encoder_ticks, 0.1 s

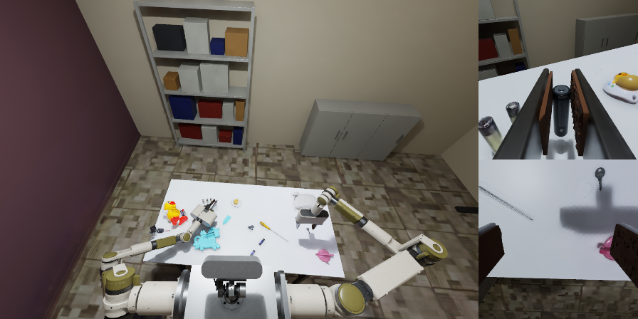R joints -2 24 -108 90 89 43, 382 -412 190, -3 1 -100, -2 -100 -1, 84. L joints 50 53 -86 71 36 -128, 583 141 84, 87 -47 -16, -48 -87 -4, 13. Camera -73 -5 1317, 65 -1 -76, 1 -100 2
2026,2316,824,3072,3065,2532,84,2616,2647,1075,2859,2462,589,13

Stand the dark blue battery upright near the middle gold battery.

2026,2316,824,3072,3065,2532,84,2638,2675,1124,2898,2476,528,7
